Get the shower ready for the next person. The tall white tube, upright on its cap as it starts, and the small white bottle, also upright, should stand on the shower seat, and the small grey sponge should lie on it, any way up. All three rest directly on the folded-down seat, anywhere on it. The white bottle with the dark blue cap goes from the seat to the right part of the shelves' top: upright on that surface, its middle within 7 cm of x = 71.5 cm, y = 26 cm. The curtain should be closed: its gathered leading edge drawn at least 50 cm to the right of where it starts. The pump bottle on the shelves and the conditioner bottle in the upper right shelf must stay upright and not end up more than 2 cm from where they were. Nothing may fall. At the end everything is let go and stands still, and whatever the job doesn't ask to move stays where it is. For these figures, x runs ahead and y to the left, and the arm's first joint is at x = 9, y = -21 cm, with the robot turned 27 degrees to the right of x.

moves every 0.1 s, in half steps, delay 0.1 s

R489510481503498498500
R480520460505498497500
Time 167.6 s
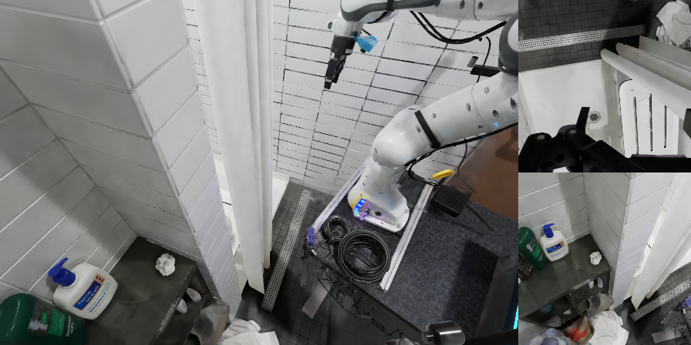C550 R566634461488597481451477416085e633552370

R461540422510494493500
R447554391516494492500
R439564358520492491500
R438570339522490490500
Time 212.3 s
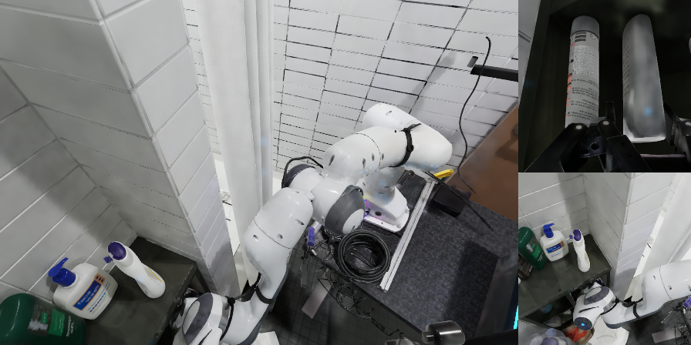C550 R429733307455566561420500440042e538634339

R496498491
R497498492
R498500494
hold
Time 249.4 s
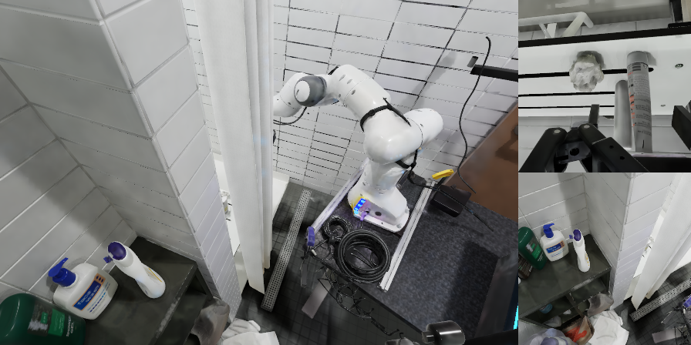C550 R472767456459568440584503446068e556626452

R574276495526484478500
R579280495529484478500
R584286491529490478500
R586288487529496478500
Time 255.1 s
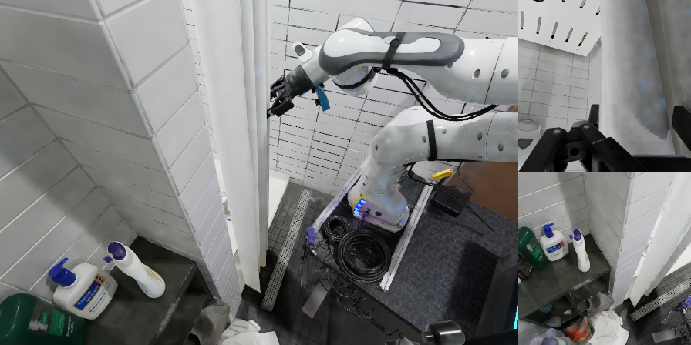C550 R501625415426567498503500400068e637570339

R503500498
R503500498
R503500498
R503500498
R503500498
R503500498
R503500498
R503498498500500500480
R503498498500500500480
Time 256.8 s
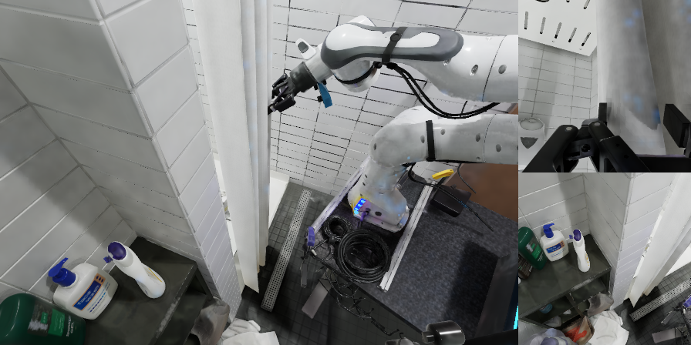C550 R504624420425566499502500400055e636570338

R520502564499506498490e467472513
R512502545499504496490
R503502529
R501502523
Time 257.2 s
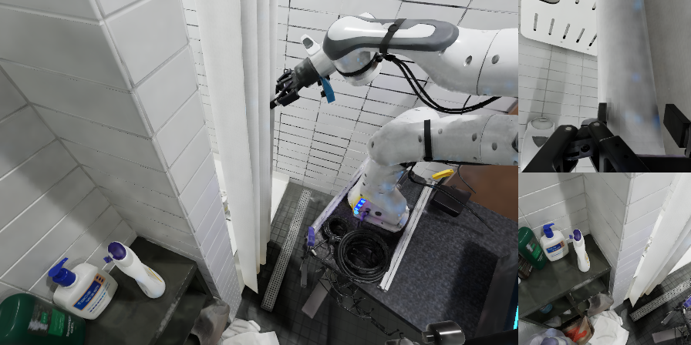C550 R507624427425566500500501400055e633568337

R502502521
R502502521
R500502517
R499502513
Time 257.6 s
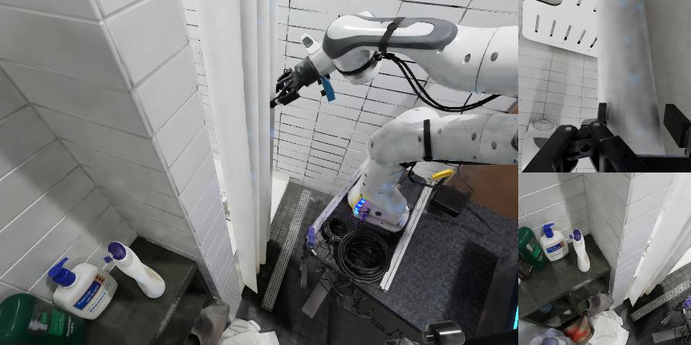C550 R507624428425566500500501400055e632567338

R497502507
hold
hold
hold
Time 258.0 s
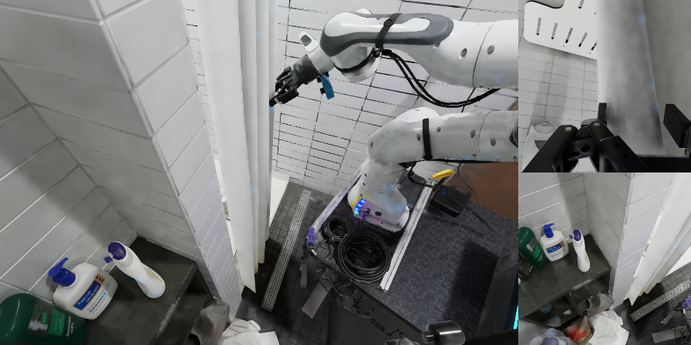C550 R507624430426568500500501400055e630566339

R501502497
R501502497
R501502497
R501502497
R501502497
R501502497
R501502497
R501502497498502501530
R501502497498502501530
R486502493498510501529
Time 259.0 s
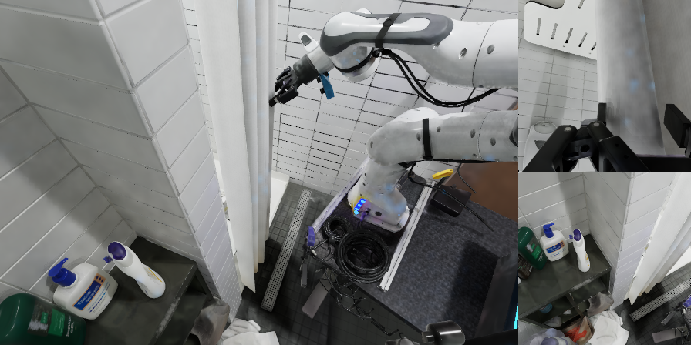C550 R507625430426568500500500400060e630566339

R467498491502516503520
R465496488502514503512
R471496486504508502500
R483494490
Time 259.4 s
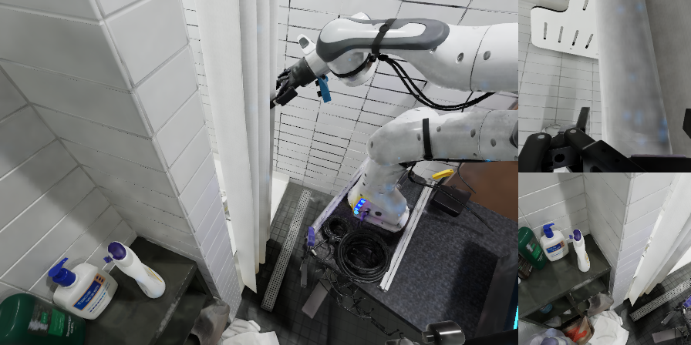C550 R505626430426568505492498400084e630566339

R488492493
R488492493
R488492493
R490494492
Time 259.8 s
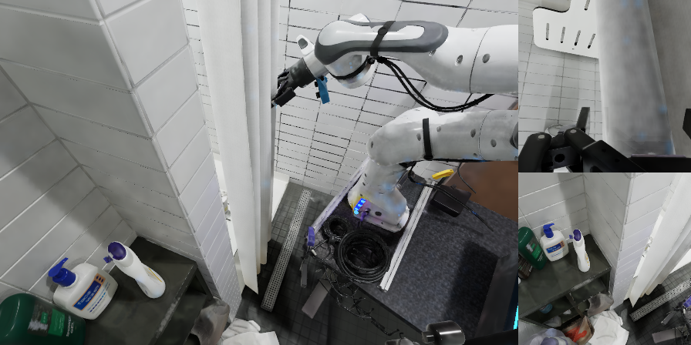C550 R504625429426567506491498400084e630566339

R491494494
R495494496
R497494499
R498496501
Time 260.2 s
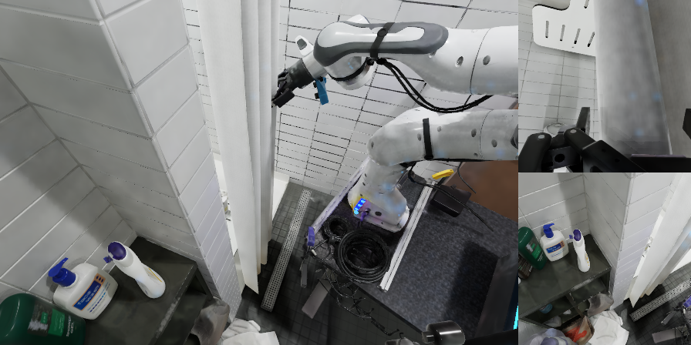C550 R503625428426567506491499400084e630566339

hold
hold
hold
hold
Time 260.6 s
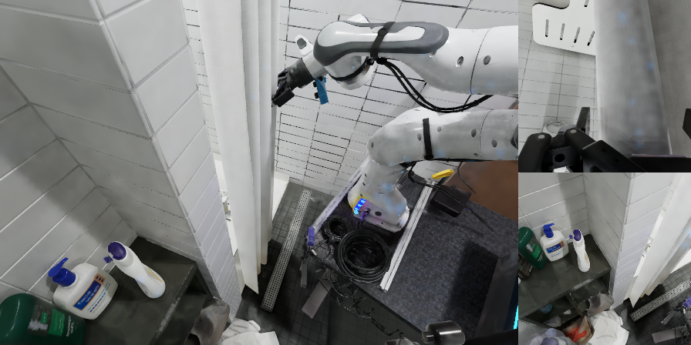C550 R503625428426567506491499400084e630566339

R501500502500498500468
R501500502500498500468
R501500502500500500471
R501498502500500500480
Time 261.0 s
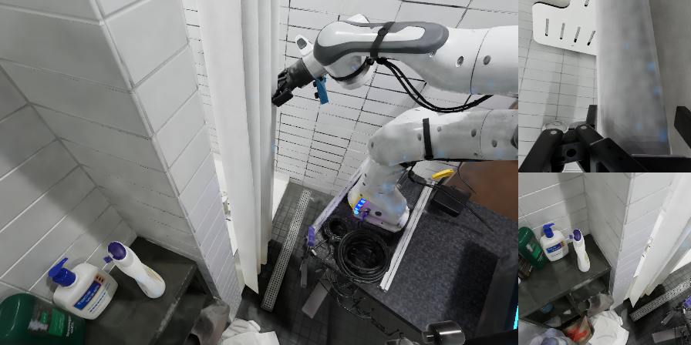C550 R503625428426567506492500400070e630566339

R511500524500498500485
R520500547500496500486
R535500587500494500486
R549500622499494498490
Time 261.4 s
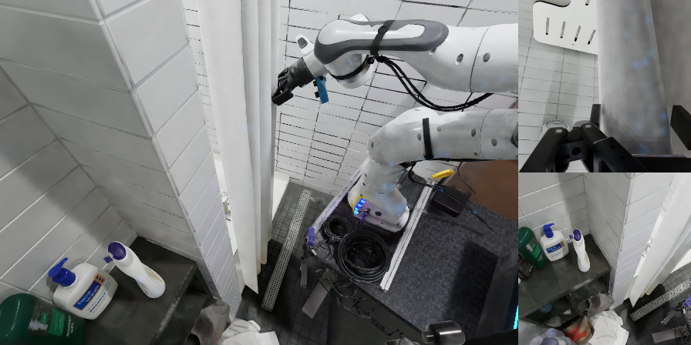C550 R504625431425566506493500400066e629565340

R560500652499494496490
R565500673499496496484
R569498686499498496483
R570498695499500496482
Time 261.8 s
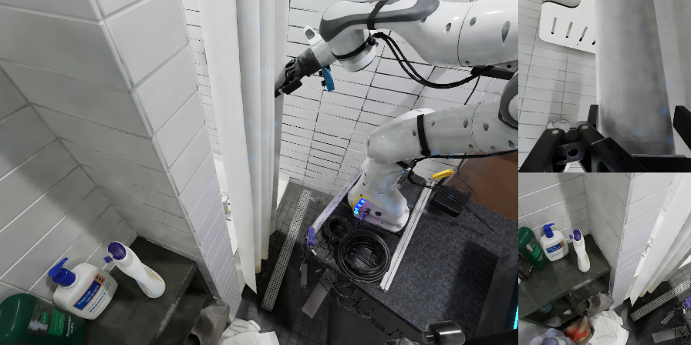C550 R512625448424565503497501400071e623557348

R570498695498500497481
R570498695497502495480
R566498690497502495478
R563498685497502495477
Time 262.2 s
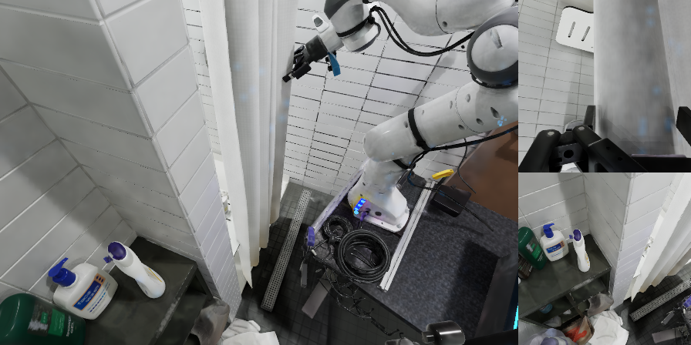C550 R522625473424565503498502400075e614549365

R561496681495502496477
R561496679495502496476
R560496672495504496490
R558496666495504496490
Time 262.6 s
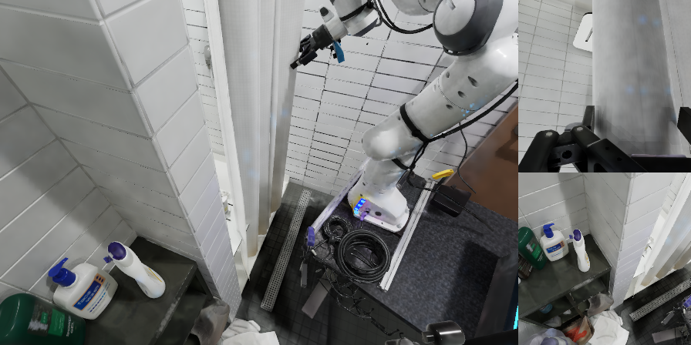C550 R530625497425566504497502400077e607545384

R553496653495506496490
R551498642495508496490
R547498630495510496490
R543498620495510496490
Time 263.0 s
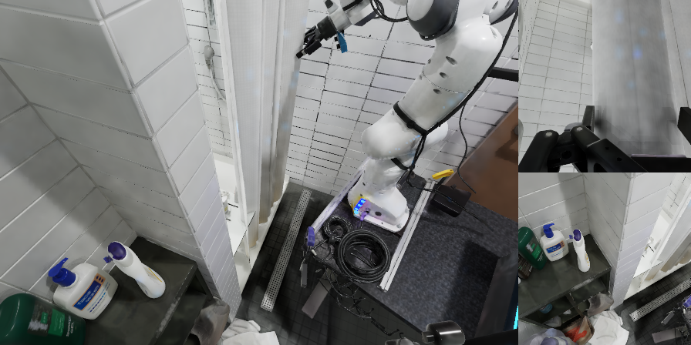C550 R538625518425565507493503400077e603546400

R538498602493510497490
R532498590493508497490
R522498560492506498490
R511498538492506498490
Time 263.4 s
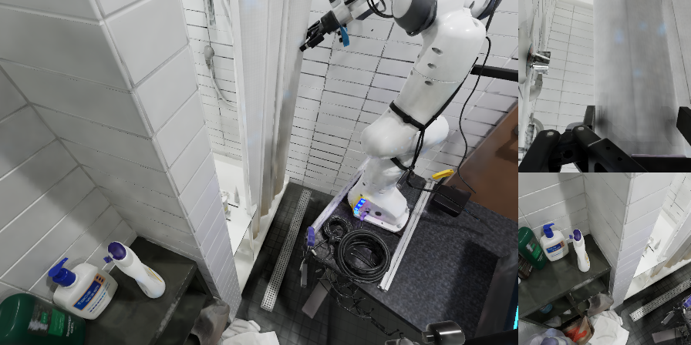C550 R543625532425566510490504401075e601548410

R505500518492504498490
R503500508492504498490
R502500503492504498490
R503500501492504498490
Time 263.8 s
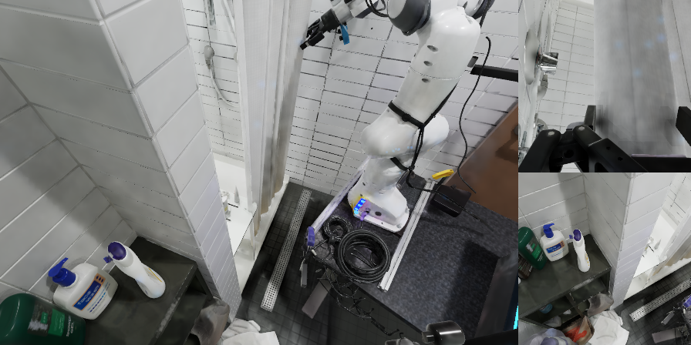C550 R544625535426566510490504401075e600549413

R504500499492504498490
R503500498492504498490
R503500498493502497490
hold
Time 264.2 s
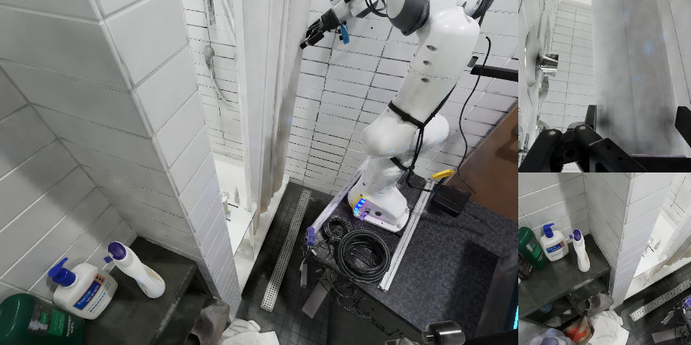C550 R545625536426566510487501401069e600549414

R497502492499498498488
R495504493502496499495
R495504493
R495504493
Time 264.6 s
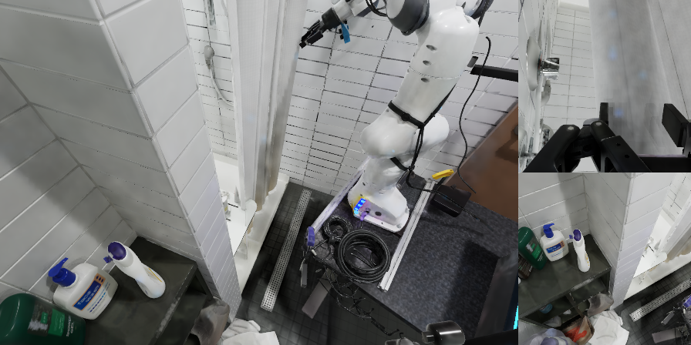C550 R545624536426567510486499401052e600549414

R497502495
R497502495
R497502495504496499532
R497500495503498501532
R520492486503502501530
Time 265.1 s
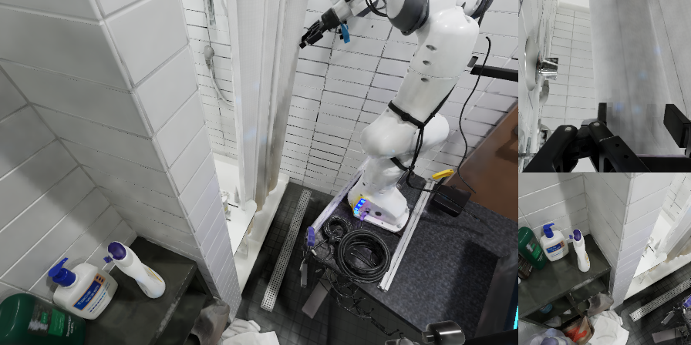C550 R545625536426567509487499401060e600549414

R544482480503508501521
R582466464503516501512
R612450451503522501500
R630438438503526501500
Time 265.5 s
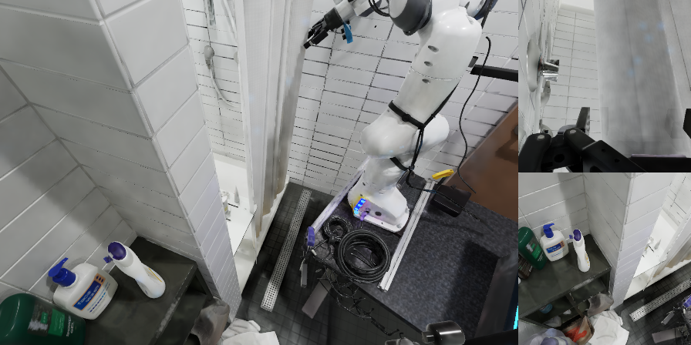C550 R549624534427567511485500401085e601548411

R632434431501528502500
R610442434499526503500
R588454440499522503500
R553472457497516502500
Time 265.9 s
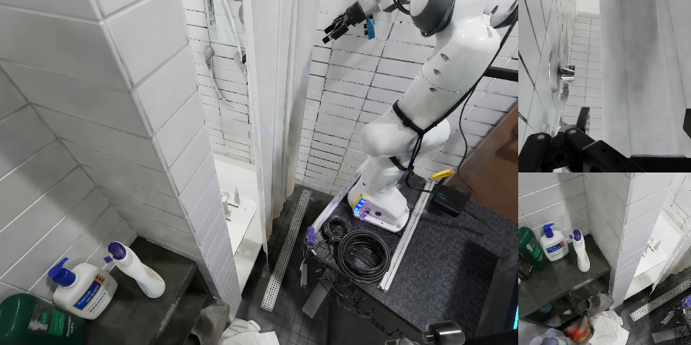C550 R567615528429567520475503403085e607546398

R529486471497512502500
R512494482497508502500
R509500489497508502500
R510498493496508501500
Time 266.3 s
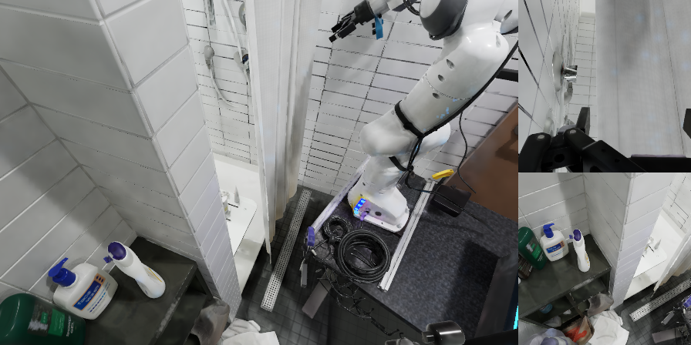C550 R571613524429567522472502404085e608545392

R509496496497508502500
R511494498498506501500
R509494499
R506496498
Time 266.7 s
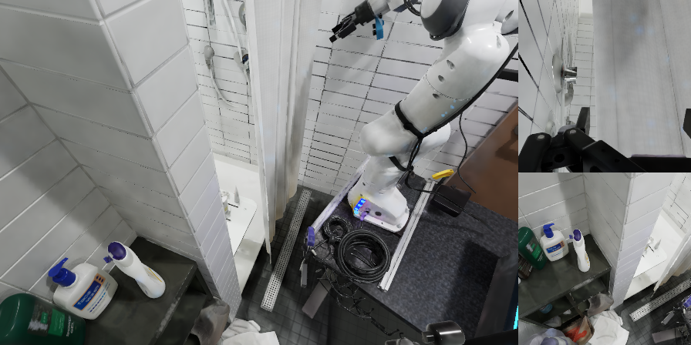C550 R572613523429567522471501404085e609545391

hold
hold
R499504503
R499502503
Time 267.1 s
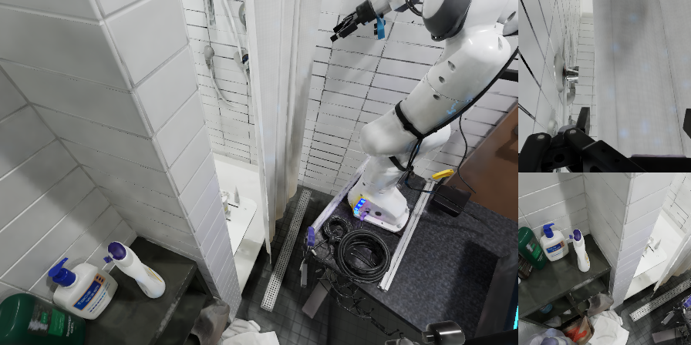C550 R573612523429566523469501405085e609545390

hold
hold
hold
hold
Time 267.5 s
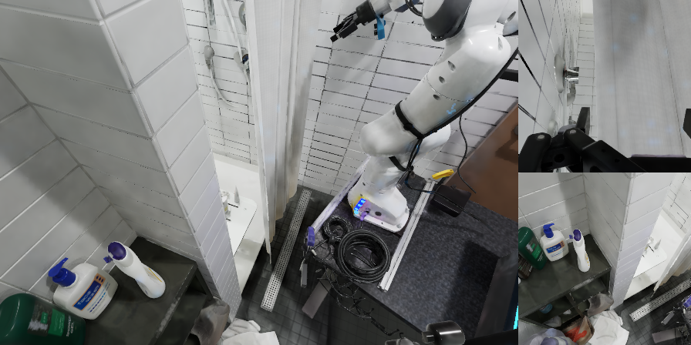C550 R573612523429567523469501405085e609545390

hold
hold
hold
hold
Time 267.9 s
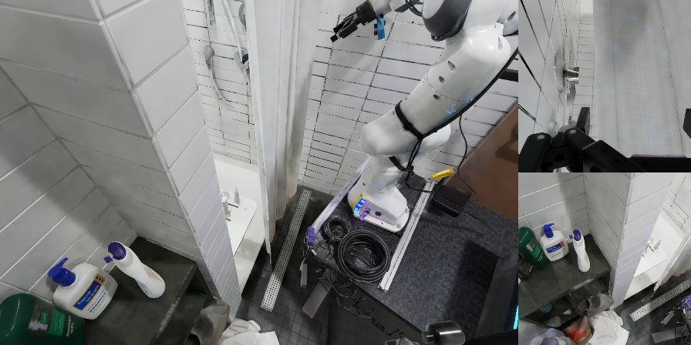C550 R573612523429567523469501405085e609545390

hold
hold
hold
hold
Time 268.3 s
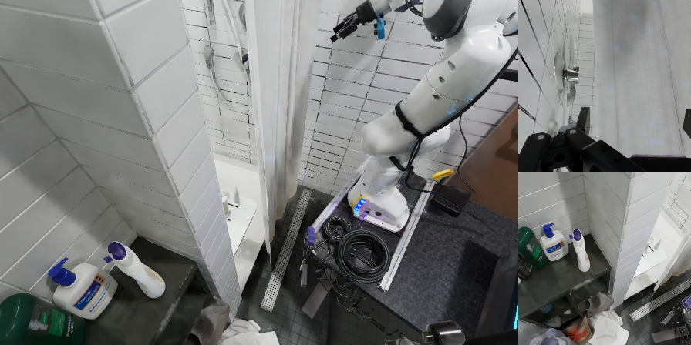C550 R573612523429567523469501405085e609545390

done
